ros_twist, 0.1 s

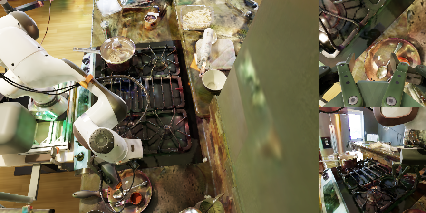R 440 -400 183, 7 9 -99, 71 -71 -1, 63. Camera 568 -634 1110, 2 45 -89, 100 -8 -1

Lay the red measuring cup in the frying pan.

twist: {linear: {x: 0.000, y: 0.000, z: 0.000}, angular: {x: 0.00, y: 0.00, z: 0.00}}
gripper: {position: 0.064}
